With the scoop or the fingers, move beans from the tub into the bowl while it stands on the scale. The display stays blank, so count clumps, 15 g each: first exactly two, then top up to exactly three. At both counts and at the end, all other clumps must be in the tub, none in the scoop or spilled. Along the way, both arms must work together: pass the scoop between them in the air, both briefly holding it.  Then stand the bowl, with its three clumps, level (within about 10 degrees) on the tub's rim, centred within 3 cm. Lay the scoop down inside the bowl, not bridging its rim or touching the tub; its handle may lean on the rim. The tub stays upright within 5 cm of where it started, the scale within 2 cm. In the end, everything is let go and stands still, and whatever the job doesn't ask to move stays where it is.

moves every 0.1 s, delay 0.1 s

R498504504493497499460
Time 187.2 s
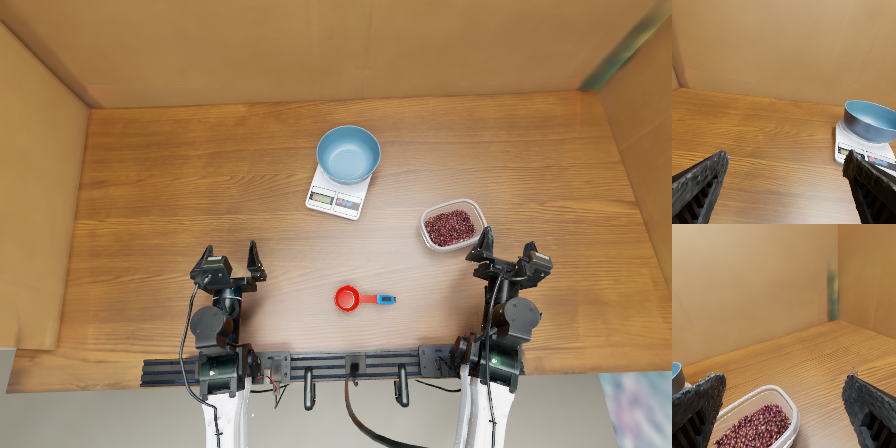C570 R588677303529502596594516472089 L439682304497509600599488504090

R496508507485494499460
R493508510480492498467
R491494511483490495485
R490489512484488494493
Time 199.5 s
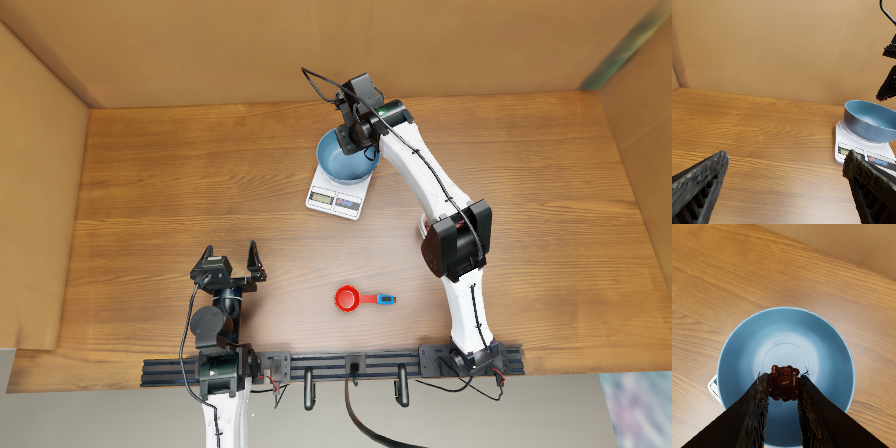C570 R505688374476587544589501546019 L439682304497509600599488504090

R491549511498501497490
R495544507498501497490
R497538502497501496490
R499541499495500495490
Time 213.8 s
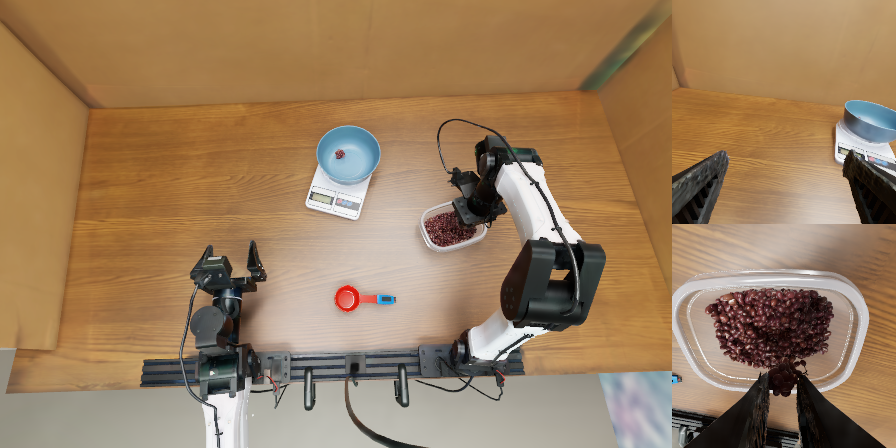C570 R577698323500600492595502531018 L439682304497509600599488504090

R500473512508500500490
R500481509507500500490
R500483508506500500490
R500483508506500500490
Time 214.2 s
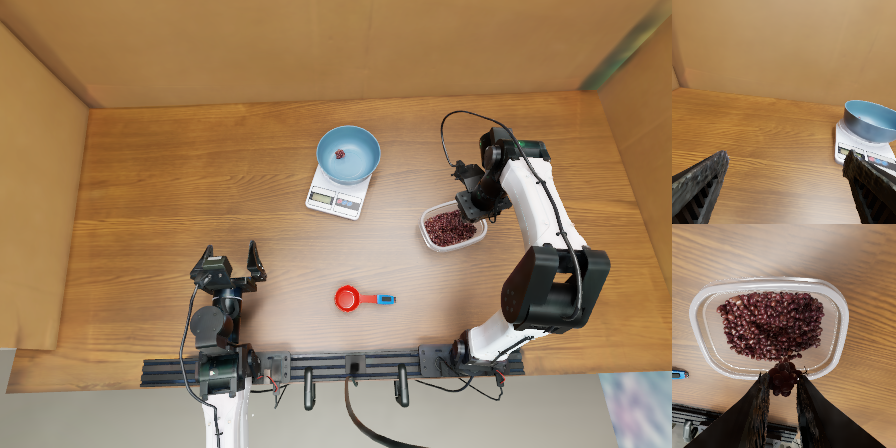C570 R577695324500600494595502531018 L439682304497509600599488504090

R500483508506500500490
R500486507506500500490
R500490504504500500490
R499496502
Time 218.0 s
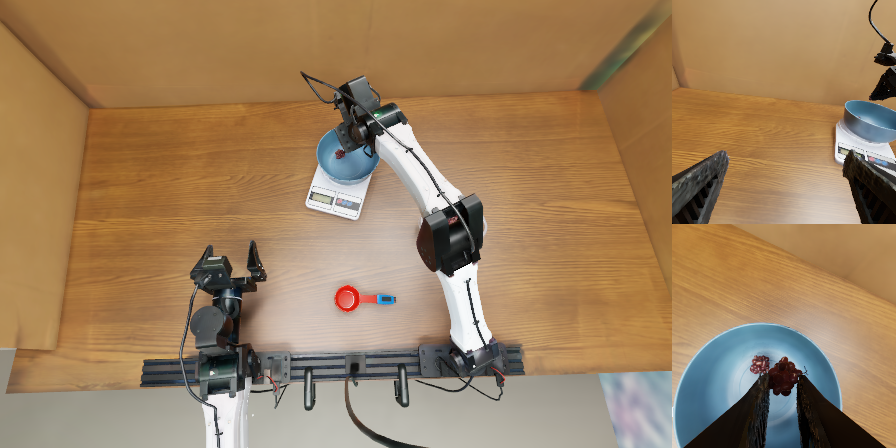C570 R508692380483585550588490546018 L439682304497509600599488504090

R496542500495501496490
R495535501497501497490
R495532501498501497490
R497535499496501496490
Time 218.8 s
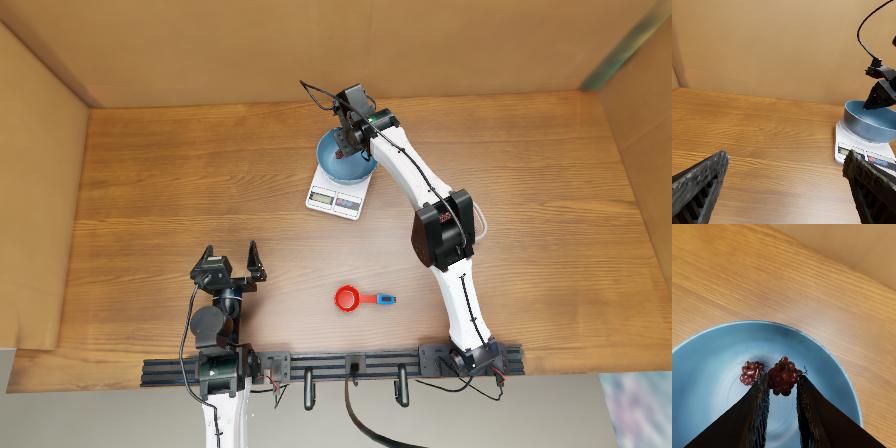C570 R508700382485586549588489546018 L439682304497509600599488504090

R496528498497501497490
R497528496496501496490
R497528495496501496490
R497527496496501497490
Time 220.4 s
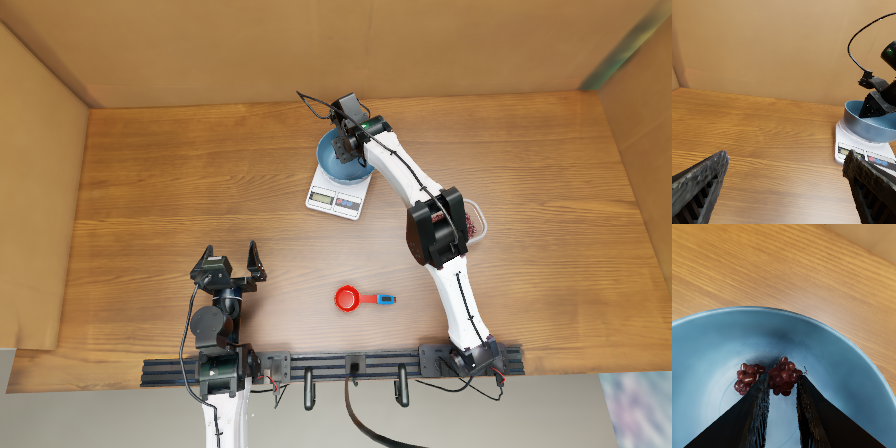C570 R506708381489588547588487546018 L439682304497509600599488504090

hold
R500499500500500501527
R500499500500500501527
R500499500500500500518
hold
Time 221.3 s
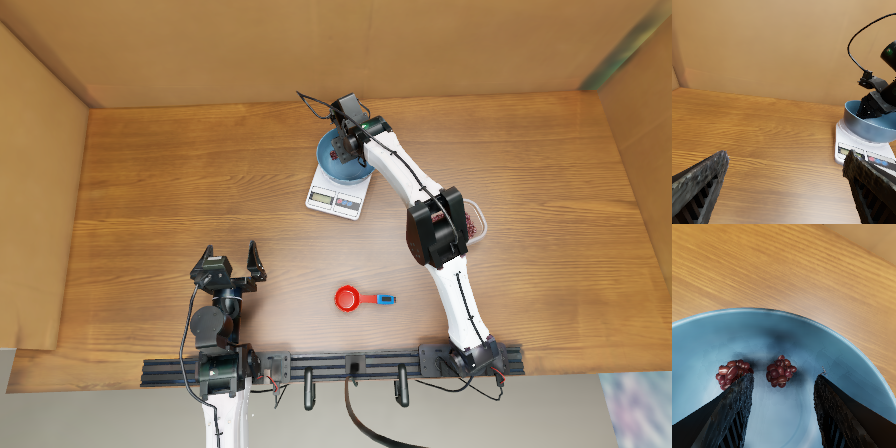C570 R507708381489588546588487546044 L439682304497509600599488504090

R501457490502500504500
R499440492505500506500
R498431486506497506500
R499433479506495506500
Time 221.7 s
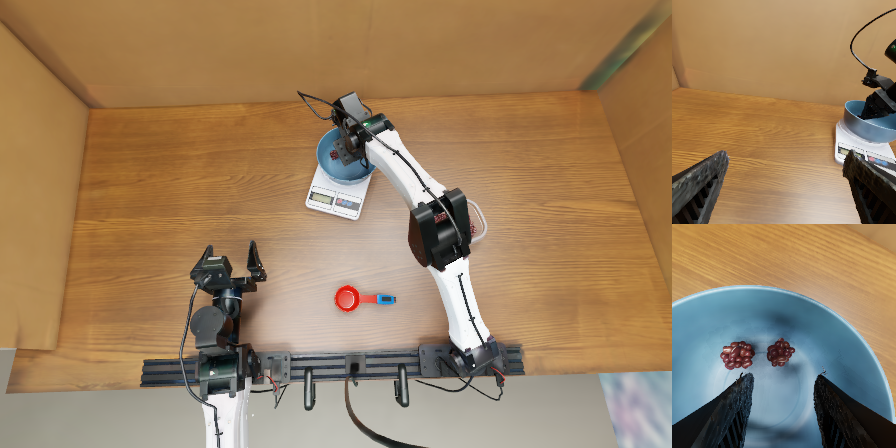C570 R508701377489589544588488546044 L439682304497509600599488504090

R499451468503491503500
R500469459499487500500
R498481455498484498500
R497484453498482497500
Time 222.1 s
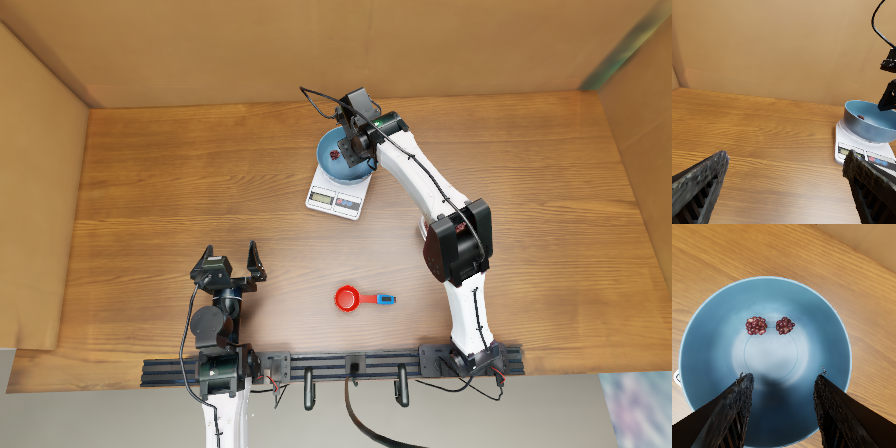C570 R511693366487590541585489552044 L439682304497509600599488504090

R496482453498481497500
R497479454499481498500
R498480453499481498500
R499482452499482498500
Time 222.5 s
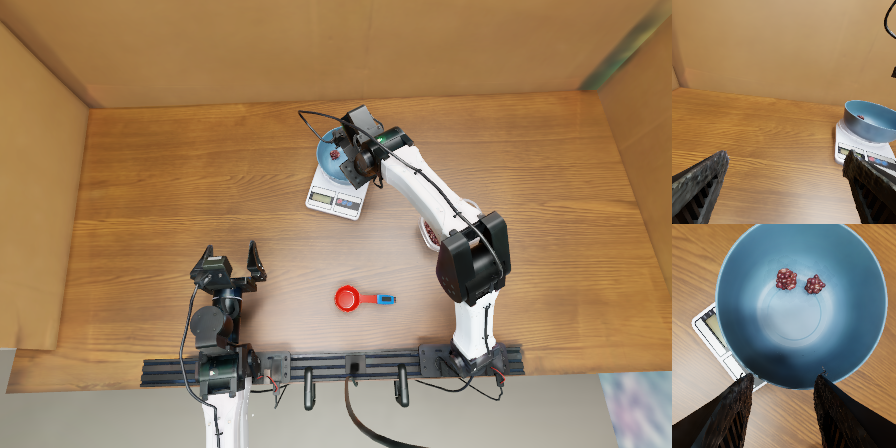C570 R512692352486593533575488566044 L439682304497509600599488504090

R499484452498482497500
R499485452498482497500
R499487454498481497500
R500489453498481498500
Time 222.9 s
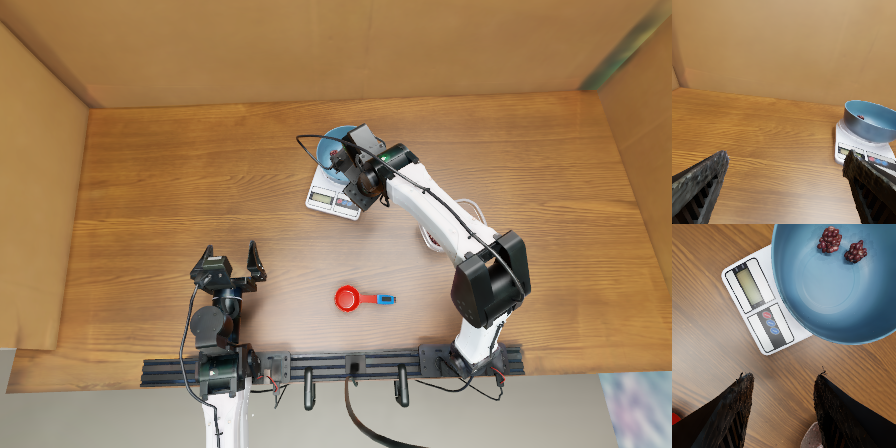C570 R513691338487596526563487577044 L439682304497509600599488504090

R500493454498482498500
R500496453497482498500
R500499454497482497500
R500502454497482497500
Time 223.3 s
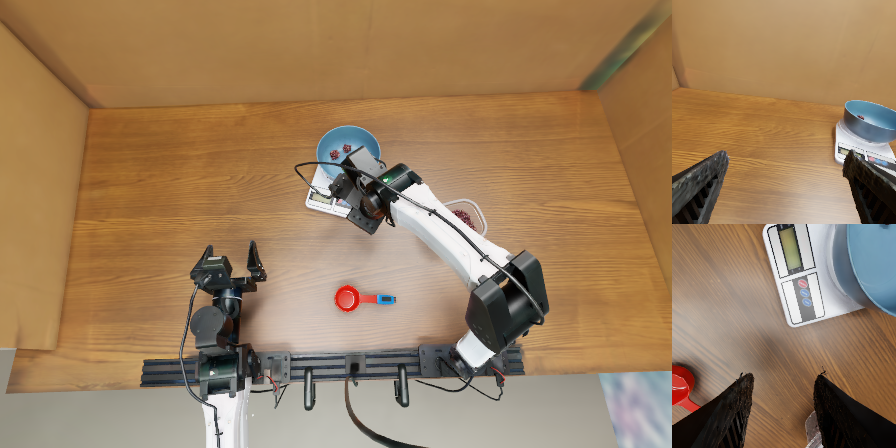C570 R514693323489598519549489587044 L439682304497509600599488504090

R501503454497482498500
R502504455497483498500
R502504455496483498500
R502505455496483498500
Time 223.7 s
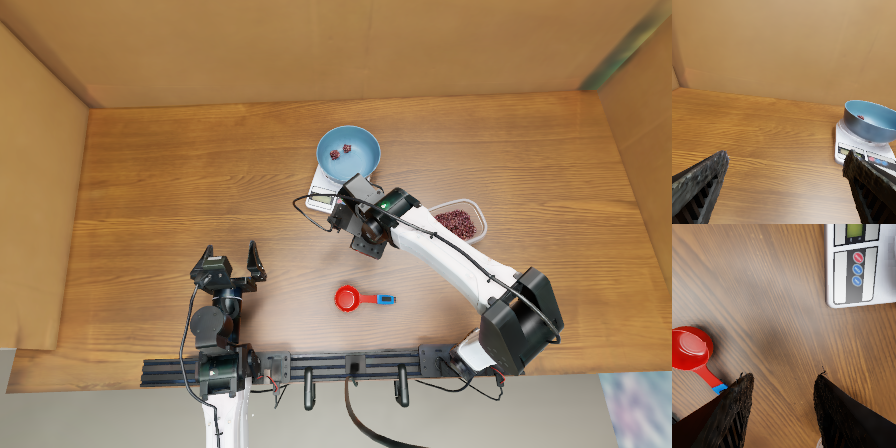C570 R515697310492599512533491594044 L439682304497509600599488504090

R502505455496483497500
R502506455496483498500
R500501470498488500500
R501501473498489500500
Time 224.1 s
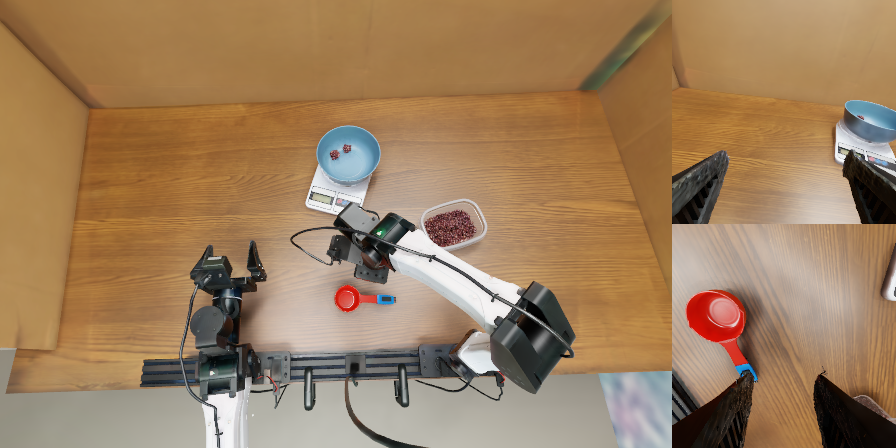C570 R516701297496600506518495598044 L439682304497509600599488504090

R501501474498490500500
R501502471497489499500
R500499480498492500500
R500499483498493501500
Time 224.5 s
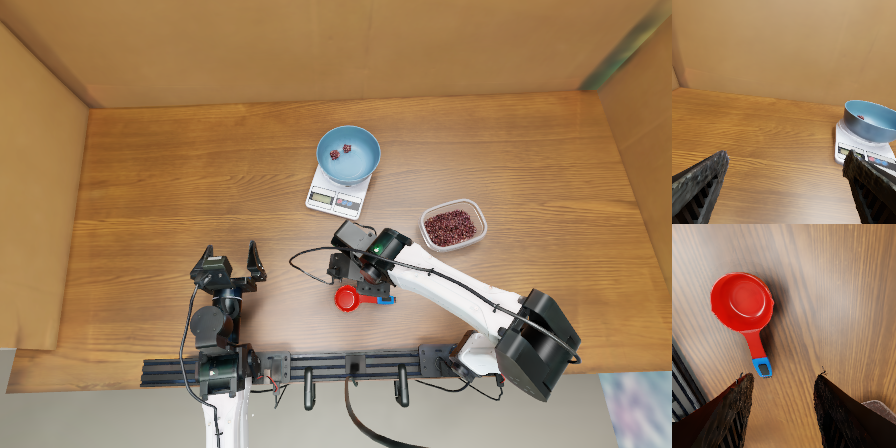C570 R516703290499600504510497599044 L439682304497509600599488504090

R500499484499493501500
R500498483499493501500
R500498485499494502500
R500497487499495502500
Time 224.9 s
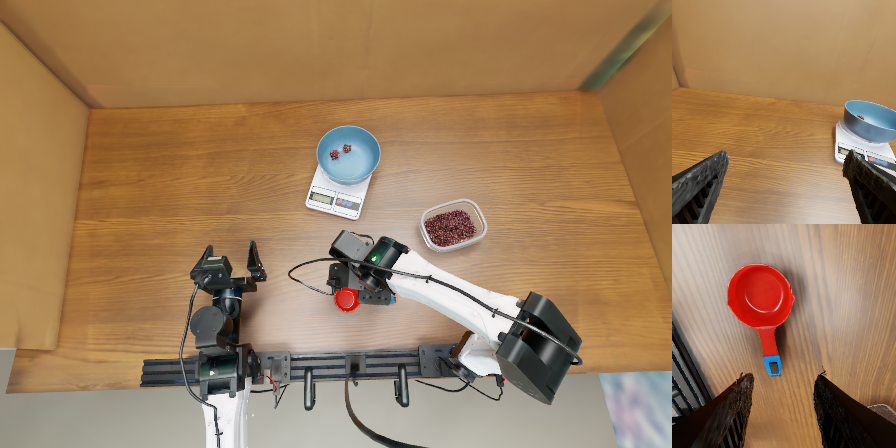C570 R517704286500600502505498600044 L439682304497509600599488504090

R500498487498495501500
R499497487498495501500
R500498487498495501500
R500498490499496502500
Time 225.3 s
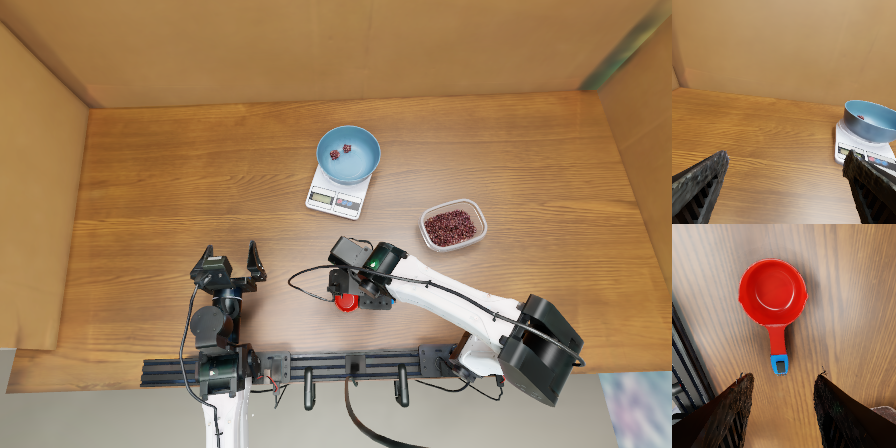C570 R517705284501600501502499600044 L439682304497509600599488504090

R500497492499497502500
R499495494499497503500
R498495495499497503500
R498495495500497503500
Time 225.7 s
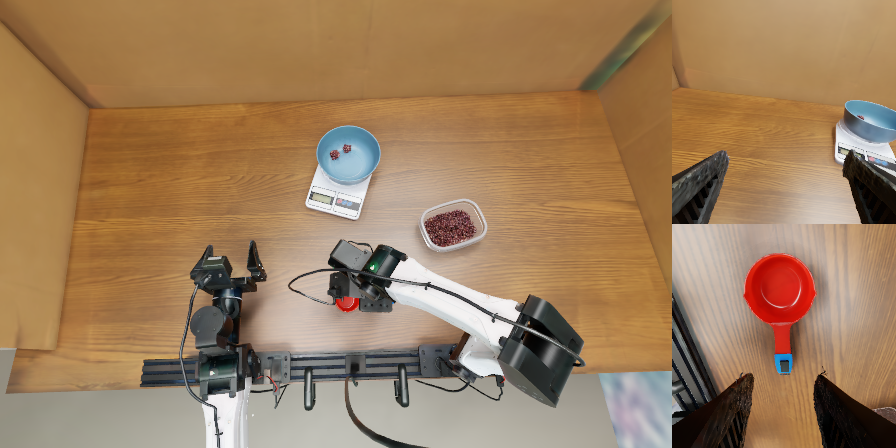C570 R517706283502600501502499600044 L439682304497509600599488504090

R498495495500497503500
R498496496499498503500
R499498498
hold
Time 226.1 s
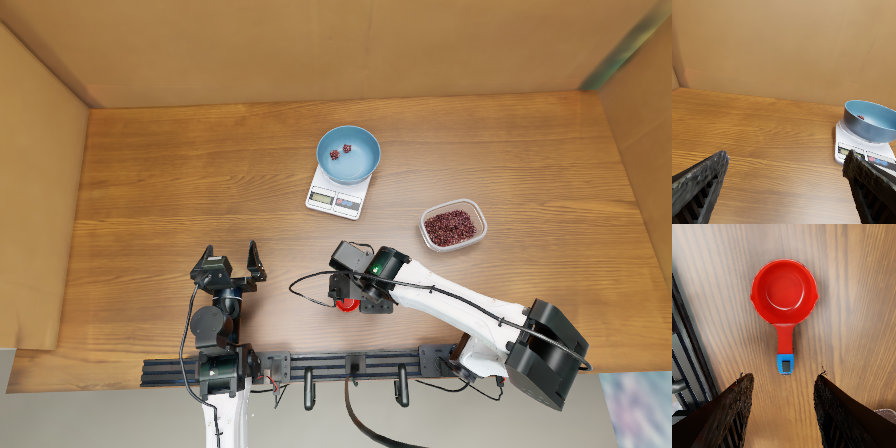C570 R516704282499600501500499600044 L439682304497509600599488504090

hold
hold
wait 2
R498511502
R496523503
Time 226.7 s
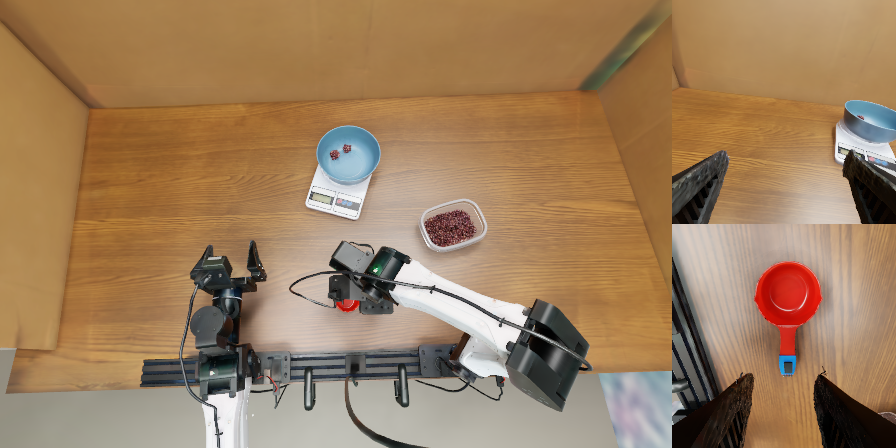C570 R517705282499600500499500600044 L439682304497509600599488504090

R496531503
R498533502499501497500
R500525501498501496500
R500521501499501497500
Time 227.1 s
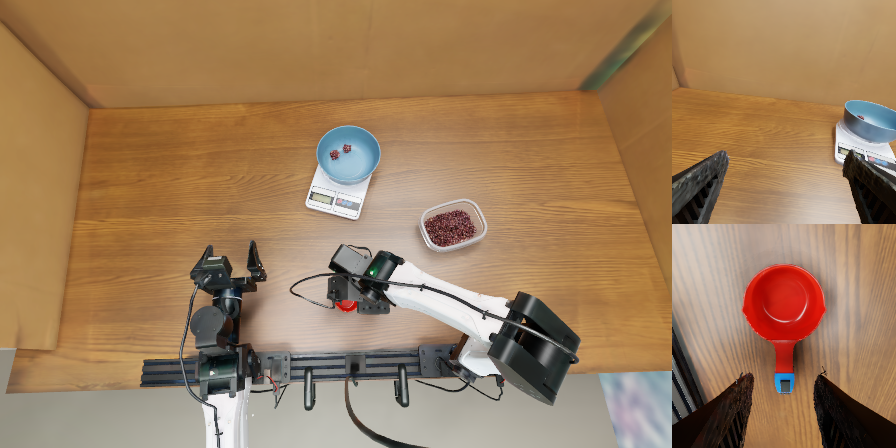C570 R515713282498600500499500600044 L439682304497509600599488504090

R500519502
R501520501
R502516500499501497500
R501514500
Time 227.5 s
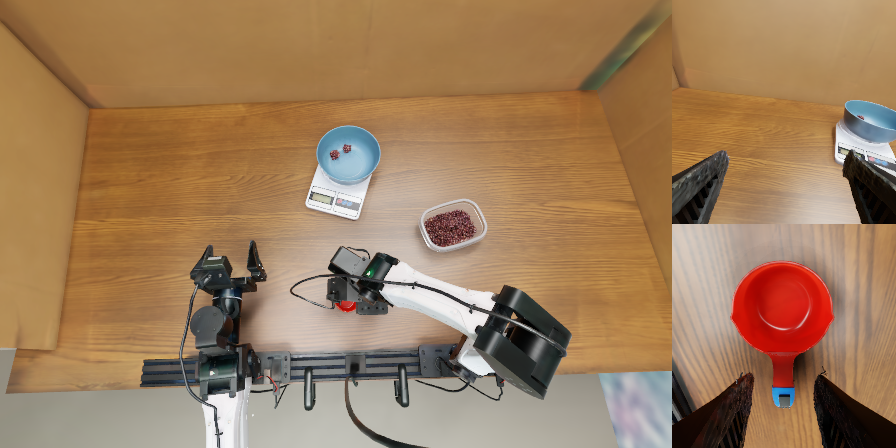C570 R515717283498600500499500600044 L439682304497509600599488504090

R501513501
R501514501
R501515500
R501515501
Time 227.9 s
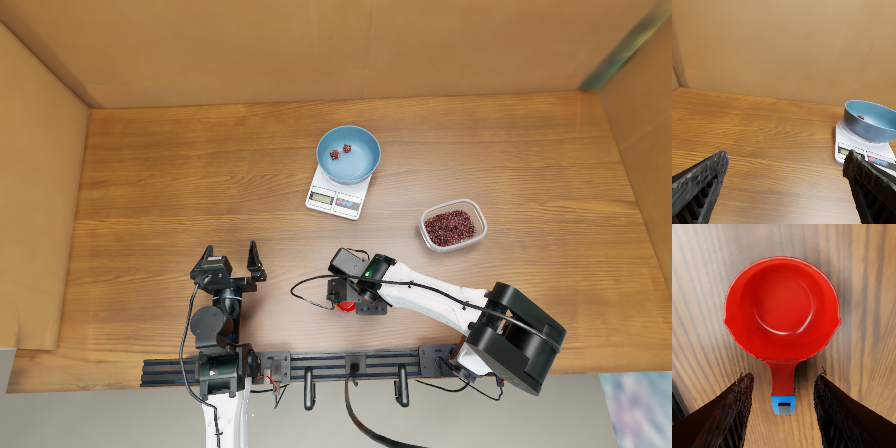C570 R515720283498600500499500600044 L439682304497509600599488504090

R502513500
R502510500
R501507501
R501507501
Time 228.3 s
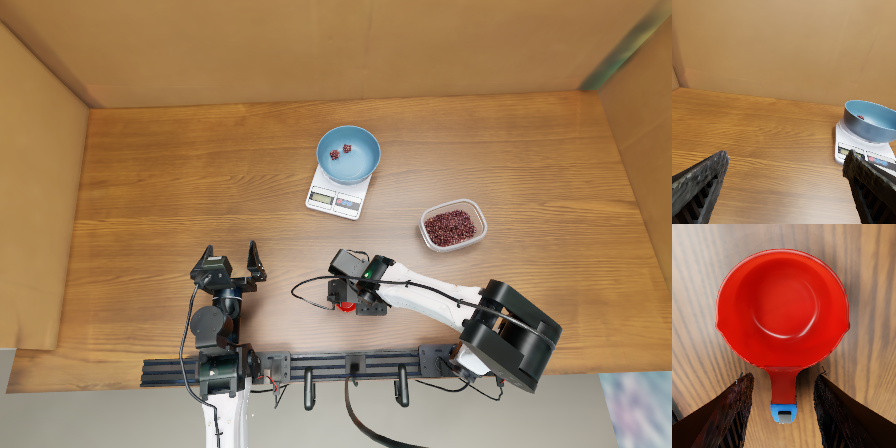C570 R515721283498600500499500600044 L439682304497509600599488504090

R501506501
R501505501
R500502501
hold
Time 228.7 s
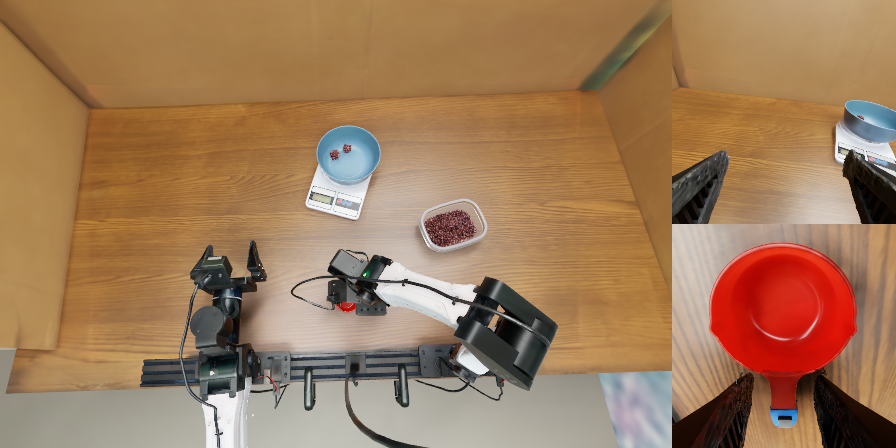C570 R515723282500600499499501600044 L439682304497509600599488504090

hold
hold
hold
R499500501501500500463
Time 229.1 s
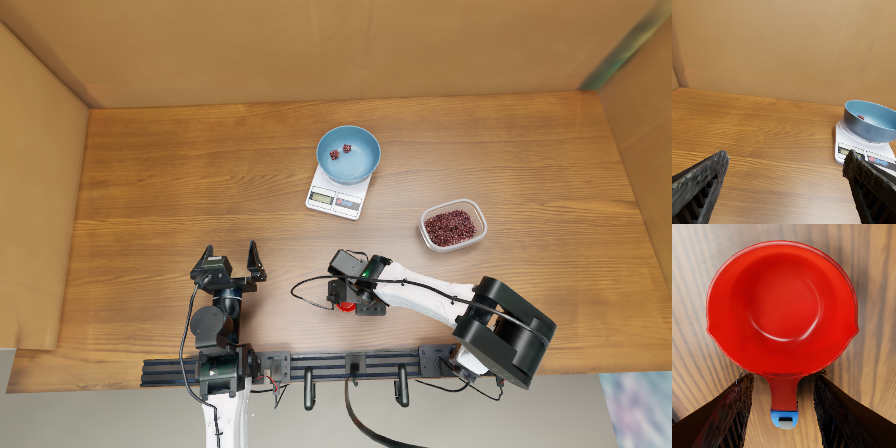C570 R515723282500600499500501600044 L439682304497509600599488504090

R499500501501500500463
R499500501500500500483
R500500500500499500490
R500500500500499500490
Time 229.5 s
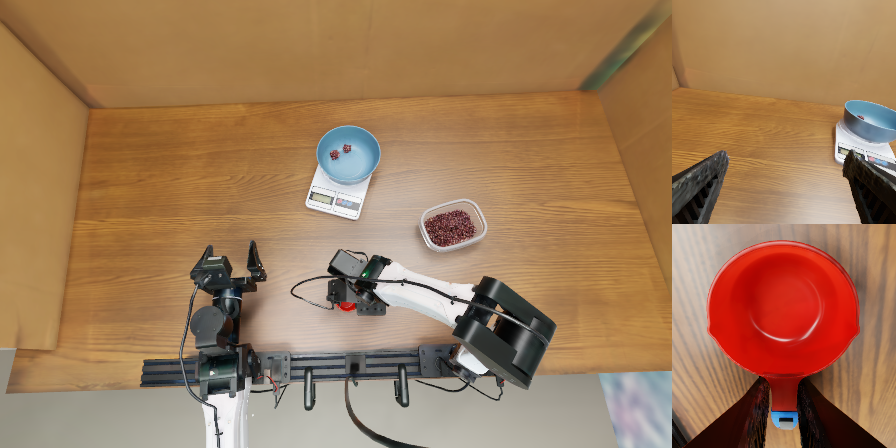C570 R515723283500600499500501600018 L439682304497509600599488504090

R500500500500500500490
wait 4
R500486501 L500500500500500500461
R500473501 L500500500500500500461
R498465509500505503490 L500500500500500500481
R493461519502509508490
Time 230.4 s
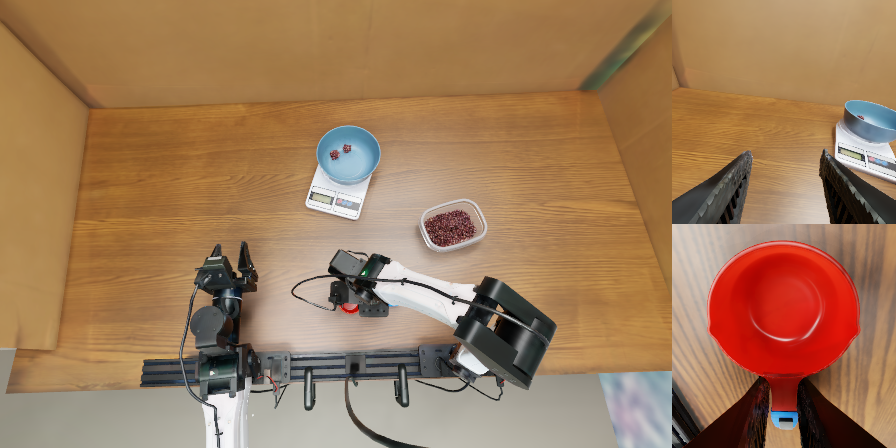C570 R517720281504600496500504600018 L439682304497509600599488504051

R495465525500517509490
R499471526497522509490
R499475526496525510490 L513501501498502503500
R499476525495526511490 L526502503497504506500
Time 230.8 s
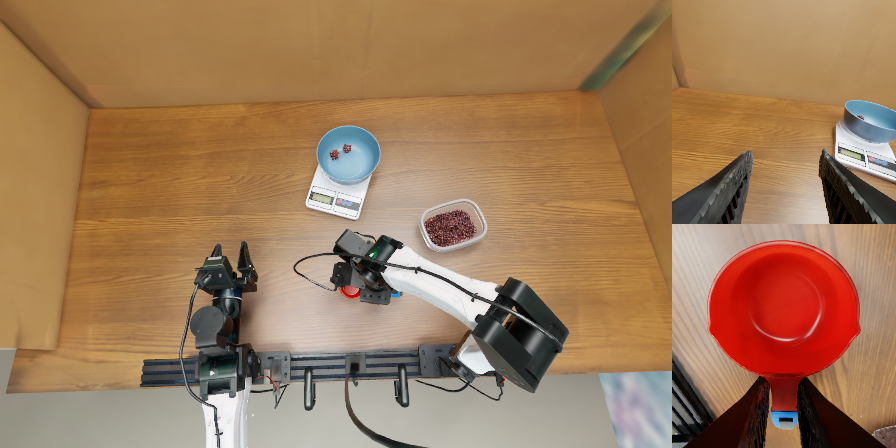C570 R519712289499600495519505598018 L440682304499509600599488502050

R500477525494526511490 L532502504495504509500
R500477526494526511490 L527499504495501512500
R499478526493526510490 L524496504496498513500
R499480525493526510490 L524492505498498513500
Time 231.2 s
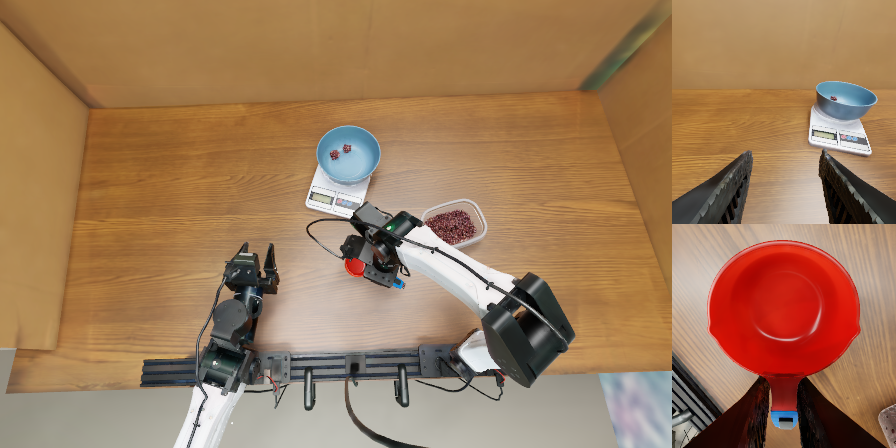C570 R522707298491599492544511589018 L456685305512518598599497488050

R500481525493527510490 L524493505501498513500
R501481525493527510490 L525493506505498512500
R501480526493527510490 L527495506506499511500
R501480526492527510490 L528501505505500512500
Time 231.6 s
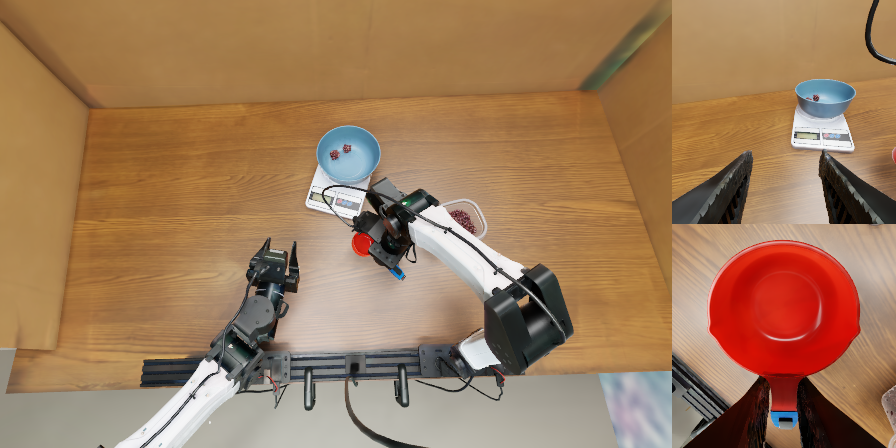C570 R525703305483598490566519573018 L469683307517515597598506482050

R501480526493527510490 L528504505505500513500
R500479527493527510490 L530504504505501513500
R501479526493527510490 L532505504505502514500
R501479527493527510490 L534502505505503513500
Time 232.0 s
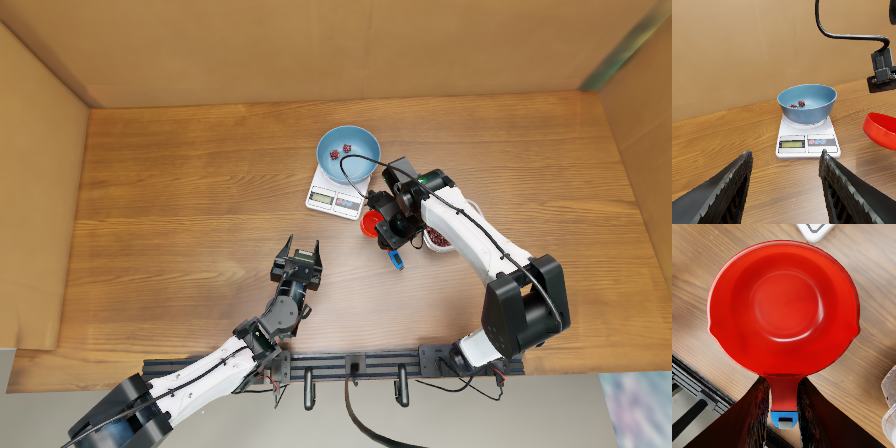C570 R528699313474596489581528551018 L481685308521512597596517477050

R502479527493528510490 L536499506506504512500
R502479528493528510490 L538499506506505512500
R503479528493528510490 L539500505507505512500
R503479527493528510490 L540500505507505512500
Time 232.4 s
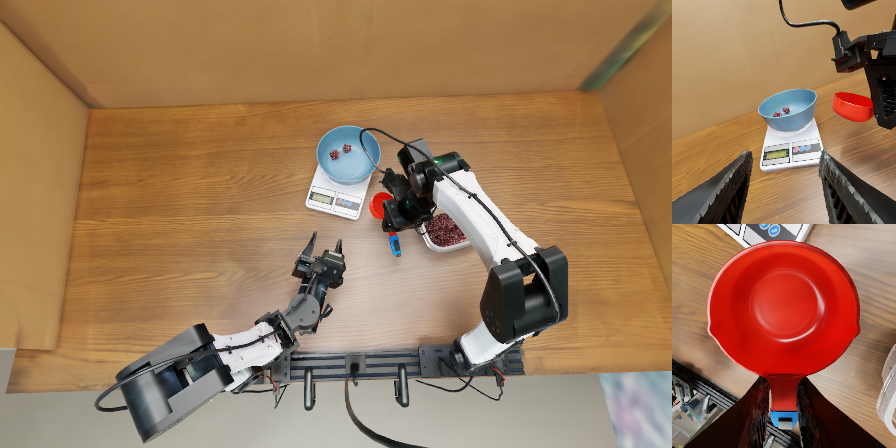C570 R531696321466594492590535525018 L494685310527507596592526472050

R503479527493528510490 L540501505507506512500
R504478527493528510490 L540501505507506511500
R502482519494520508490 L527500502505504509500
R502483518495518507490 L526500501504504508500
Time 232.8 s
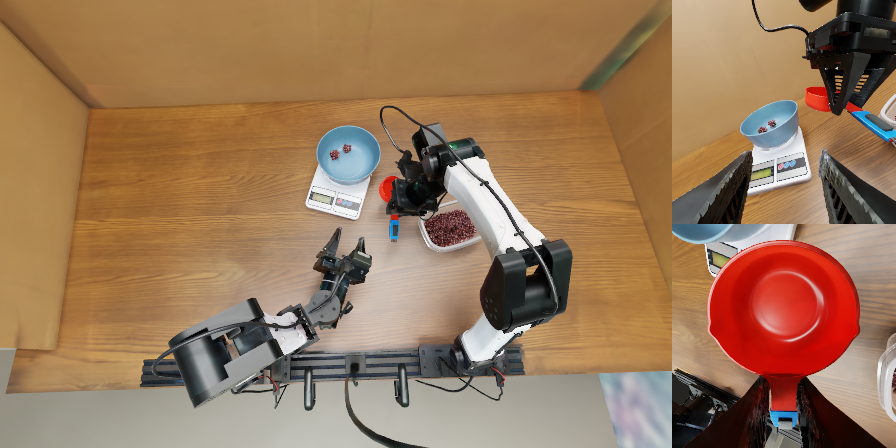C570 R533692327459591496591541499018 L506686312532505595588537469050

R501484517495517507490 L526498501504505507500
R502484518496517507490 L528499502505505507500
R502486514497514506490 L521500501504504505500
R501487512497512506490 L519500500503504505500
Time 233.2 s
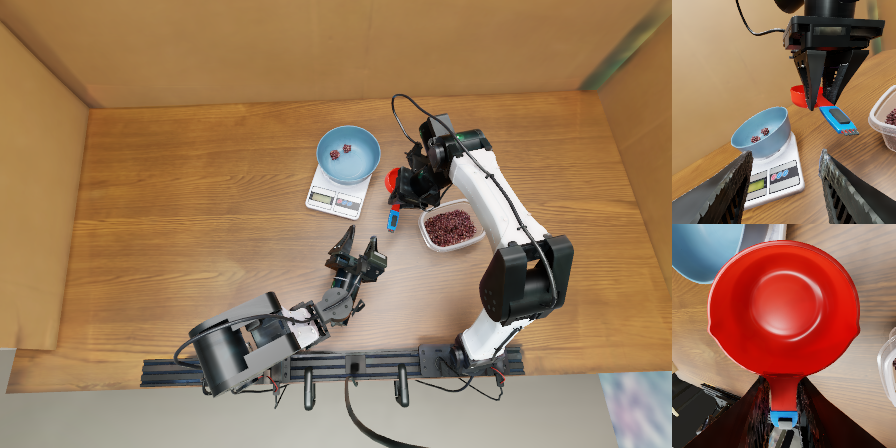C570 R534690331456590498589543484018 L512686313535503594585542467050

R501487511498511506490 L518500500503504504500
R502487512498510506490 L518499499503504504500
R502488511499509505490 L517500499502504504500
R501488511499508505490 L516499499502504503500
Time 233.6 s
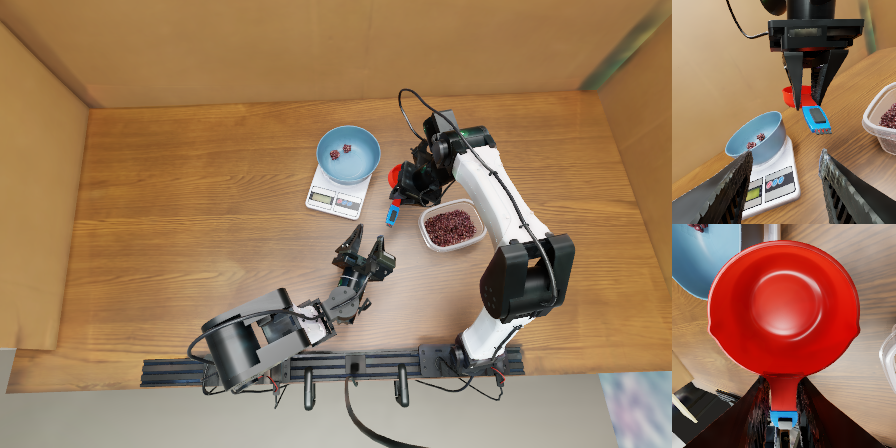C570 R534689333455589500586544475018 L516686313537502593583545466050

R501488510499508505490 L516500499502504503500
R502488511499508505490 L516502499502504504500
R502489509499507505490 L514501499502504503500
R501490507500505505490 L511500499502503502500
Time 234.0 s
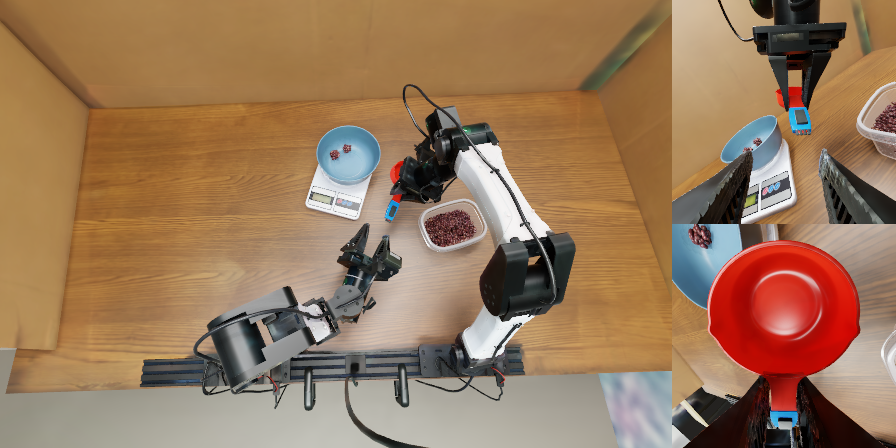C570 R534688334454589501584544469018 L519687314539502592581547465050

R500491505500503504490 L508500498501502502500
R500491505501502504490 L507499498
R500491505501502504490 L507499498
R500491504501502504490 L506499499
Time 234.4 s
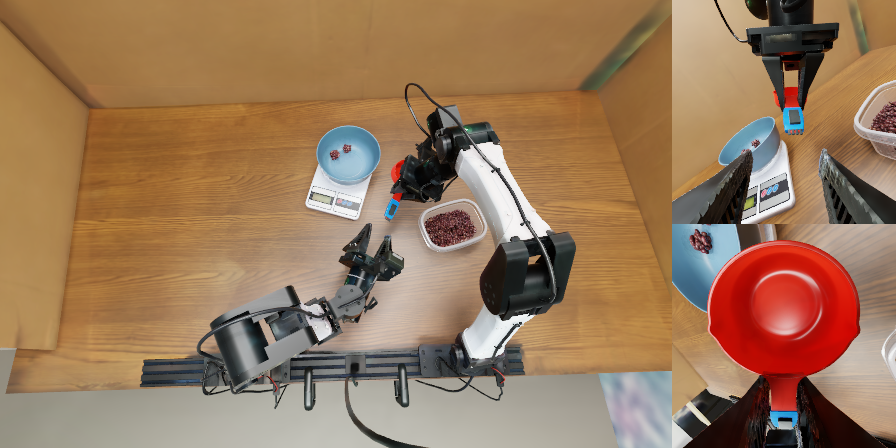C570 R534687335453588501583545468018 L520687314539502592580548465050

R500492503501501503490 L504500499
R500495502 L503501499
R500497501 L502501499
hold
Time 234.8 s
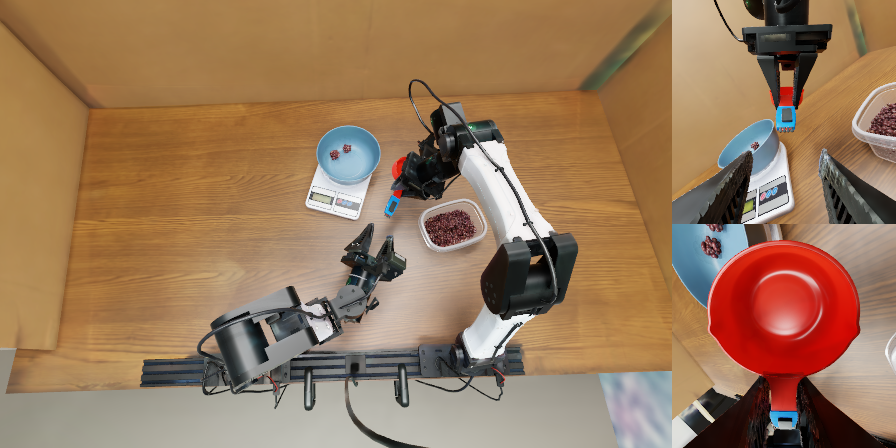C570 R534686336450587503581548467018 L521686313540502592580549464050

hold
hold
L506499512
L510498521
L510496521
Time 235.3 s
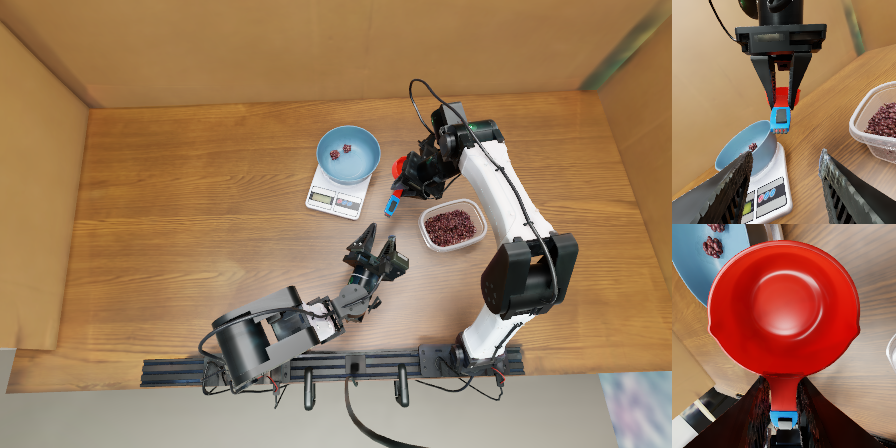C570 R534686336450587503581548467018 L524686315541502591579549463050

L505497522
L503498521
L503499520
L500499515
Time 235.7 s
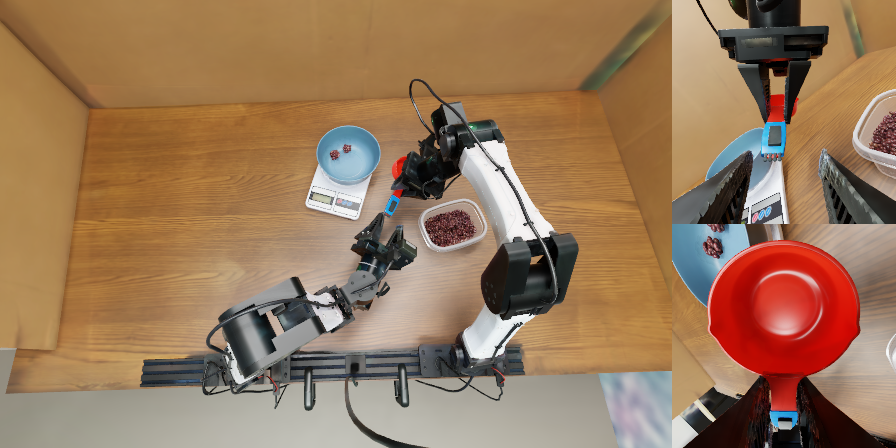C570 R534686336450587503581548467018 L527686321542502591579549463050

L500499513
L499499513
L498499514
L498499514
